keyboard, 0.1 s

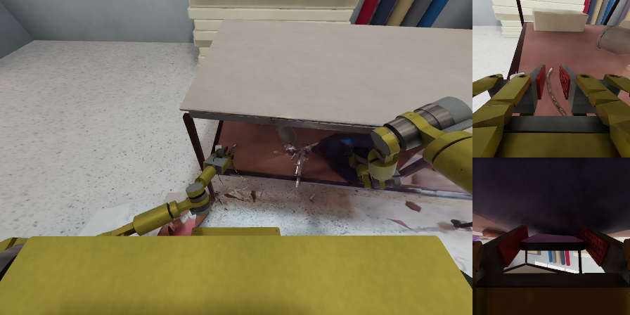R 694 745 524, 52 49 70, -80 0 60, 75. L -38 682 516, 30 45 84, 95 -7 -30, 22. Base. Camera 770, 0 83 56, 100 0 0

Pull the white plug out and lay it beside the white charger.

R> f2 s1 k1 j1 x3 L> a1 r4 s6 j1
